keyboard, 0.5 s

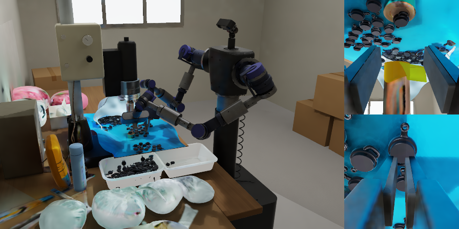R -169 810 1914, -10 93 -34, 97 1 -26, 6. L -253 727 1811, -26 64 72, -94 -1 -34, 36. Camera 930, 0 34 94, 100 0 0

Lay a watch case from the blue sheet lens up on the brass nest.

R> d10 f2 w2 x1 L> x1
